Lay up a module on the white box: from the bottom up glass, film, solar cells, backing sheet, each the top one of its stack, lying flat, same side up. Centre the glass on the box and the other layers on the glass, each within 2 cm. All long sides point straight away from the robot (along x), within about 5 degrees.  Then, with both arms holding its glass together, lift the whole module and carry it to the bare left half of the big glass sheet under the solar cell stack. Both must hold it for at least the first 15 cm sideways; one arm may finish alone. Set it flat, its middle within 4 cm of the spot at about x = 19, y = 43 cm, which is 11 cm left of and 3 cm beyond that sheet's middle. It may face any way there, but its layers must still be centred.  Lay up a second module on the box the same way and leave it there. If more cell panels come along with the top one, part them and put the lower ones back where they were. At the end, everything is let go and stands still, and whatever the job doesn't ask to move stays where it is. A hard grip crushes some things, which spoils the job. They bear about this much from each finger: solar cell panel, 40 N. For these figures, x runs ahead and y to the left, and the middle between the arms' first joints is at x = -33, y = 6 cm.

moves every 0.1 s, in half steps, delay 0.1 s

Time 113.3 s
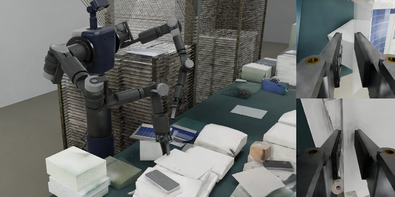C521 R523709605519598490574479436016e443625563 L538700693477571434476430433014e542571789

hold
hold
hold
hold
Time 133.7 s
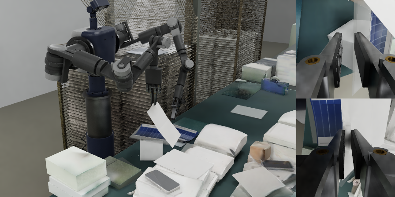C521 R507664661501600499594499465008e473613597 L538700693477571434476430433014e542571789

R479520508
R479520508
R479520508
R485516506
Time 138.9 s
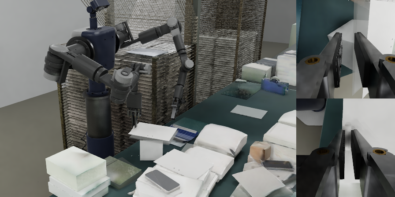C521 R480703671500600499594499465007e467626592 L538700693477571434476430433014e542571789

hold
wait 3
R500502500501500502514 L497506491498500501510
R500502500501500502513 L491514482496500501510
R499500498500500500512 L487518477495502504507
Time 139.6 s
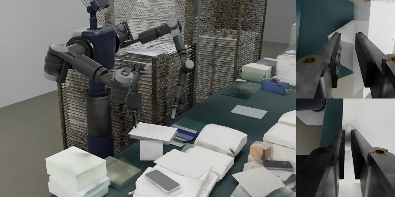C521 R480703671500600499594500465011e467626592 L538701692477571434476430433020e542572789

L490514480
Re506482498 L491516482496500501510
Re506478498 L490516478494500502510
L490518478495500504507
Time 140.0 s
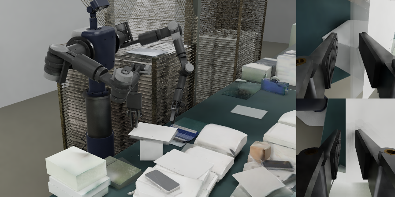C521 R480703672500600500594500465018e467625592 L536704687475568432477427436028e543577788

L492514484
R501488502 L493512488
R503476501 L493512488
R506472500 L493512488
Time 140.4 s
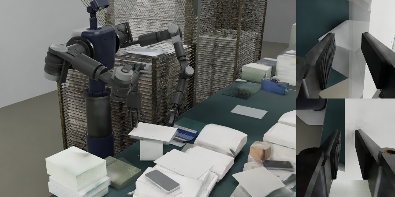C521 R480702671500600499594500465018e468623591 L534706684474567430478426437031e544582786

R506472500499500498500e510462498 L493512486498502501500
R504480500e510464498 L495508491
R516490498498498494500 L497504497
R525496499498496490500
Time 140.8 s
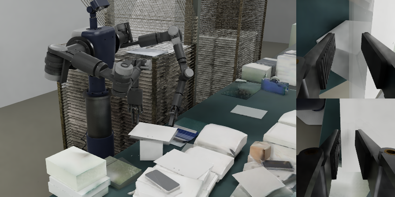C521 R482697671501600499593499464018e469618591 L534708682474566430478425437031e544585785

R528494500498496490500
R528494500498498490500
R528496500498498490500
R523496500499498492500e507472502
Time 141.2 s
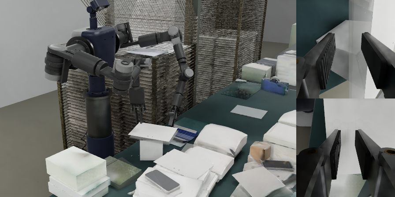C521 R488696670508600497594491466018e470615592 L533708682474566430478425438031e544585785

R524498502499496492500e507470502
R529498498496496489500
R529500498496498489500
R528500500498498490500
